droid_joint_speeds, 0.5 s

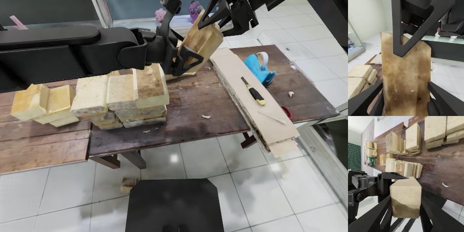R joints -72 37 54 -110 -111 -54 65, 554 -69 378, 15 67 -73, 26 -74 -62, 46. L joints 74 -37 -88 112 77 5 -13, 534 -38 331, 33 -90 -27, -93 -35 3, 65. Torso joints 59. Base. Camera 215 25 545, 51 -3 -86, -2 -100 2

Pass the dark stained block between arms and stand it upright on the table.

[0.00, 0.00, 0.00, 0.00, 0.00, 0.05, 0.04, 0.56, 0.00, -0.09, 0.00, 0.04, 0.00, -0.06, -0.01, 0.07, 0.000, 0.000, 0.000, -0.002]
